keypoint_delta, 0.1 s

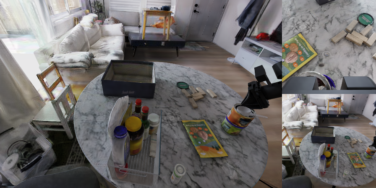R 481 386 415, -56 74 37, 54 -1 84, 9. Camera 516, 4 63 78, 100 -6 0

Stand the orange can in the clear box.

R496497499507501505497501491
